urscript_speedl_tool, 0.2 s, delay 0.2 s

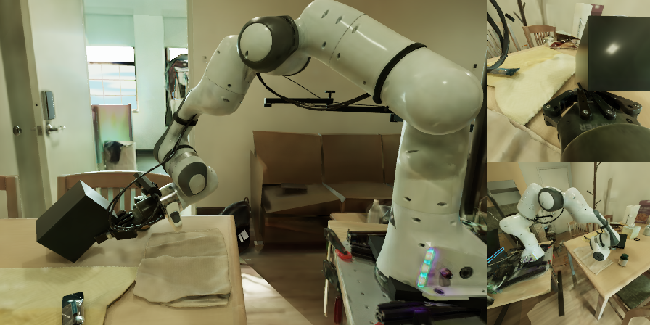R -366 377 768, -80 35 -48, -54 -9 84, 3. Camera 434, 0 22 98, 100 -2 0

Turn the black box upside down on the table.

speedl(in_tool([-0.002, 0.002, -0.003, -0.03, -0.02, -0.01]), a=5)
rq_move(254)
